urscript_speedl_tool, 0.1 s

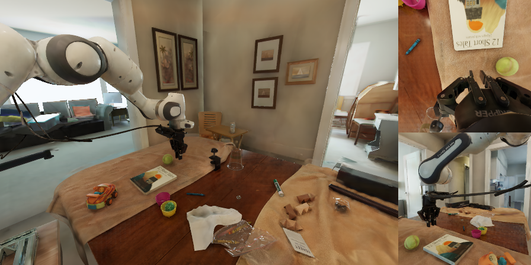R -120 387 806, -1 100 -2, -68 1 74, 25. Camera 476, 0 29 96, 100 1 0

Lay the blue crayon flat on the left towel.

speedl(in_tool([-0.024, -0.419, 0.064, -0.01, -0.01, 1.55]), a=5)
rq_move(181)
